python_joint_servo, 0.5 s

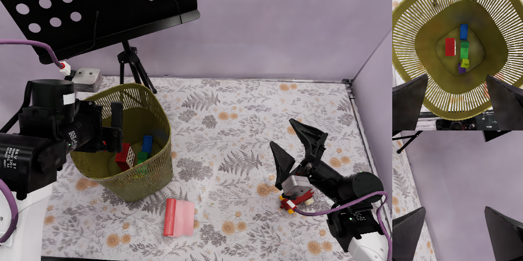R joints 10 65 36 40 -41 -61, 349 -146 305, 60 79 12, 22 -31 93, 86. L joints -7 86 119 -78 -2 -2, 319 274 355, 69 -4 -72, -6 -100 -1, 83. Camera 45 48 873, 48 2 -87, 3 -100 -1
right.servo_j([0.183, 1.134, 0.620, 0.691, -0.719, -1.072])
right.gripper.move(0.086)
left.servo_j([-0.118, 1.509, 2.080, -1.369, -0.041, -0.034])
left.gripper.move(0.083)

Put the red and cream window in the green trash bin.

right.gripper.move(0.087)
left.servo_j([-0.117, 1.446, 2.108, -1.337, -0.005, -0.001])
left.gripper.move(0.087)
